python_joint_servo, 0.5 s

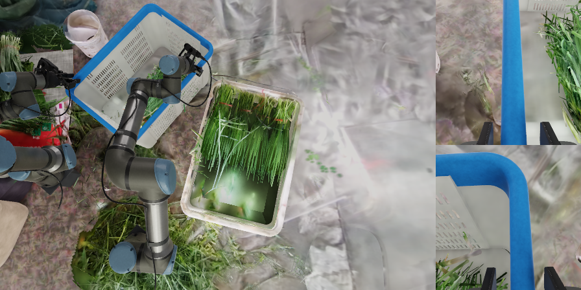R joints -57 -139 -60 -42 76 30, 866 25 344, 55 4 -84, 0 -100 -5, 44. L joints -35 -80 -143 -25 59 48, 445 464 337, 61 -5 -79, -1 -100 5, 44. Camera 398 -472 1537, 17 14 -98, 61 -79 0
right.servo_j([-0.994, -2.418, -1.053, -0.736, 1.329, 0.521])
right.gripper.move(0.044)
left.servo_j([-0.608, -1.401, -2.499, -0.439, 1.036, 0.843])
left.gripper.move(0.044)

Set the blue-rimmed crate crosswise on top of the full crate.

right.servo_j([-0.997, -2.434, -1.051, -0.726, 1.332, 0.518])
left.servo_j([-0.611, -1.418, -2.502, -0.419, 1.039, 0.839])
